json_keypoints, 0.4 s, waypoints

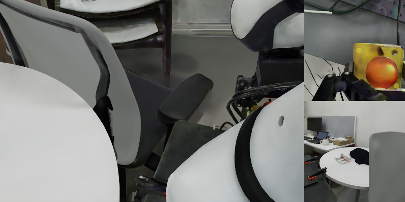R 278 -7 175, -23 -7 -97, -30 95 0, 76. Camera -264 48 795, 63 22 -75, 33 -95 0
{"arm": {"points": [306.3, 1.7, 291.4, 292.8, -52.1, 174.8, 264.0, 39.0, 175.2]}}

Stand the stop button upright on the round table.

{"arm": {"points": [263.4, 99.3, 301.6, 260.4, 59.7, 185.0, 223.0, 100.1, 185.3]}}
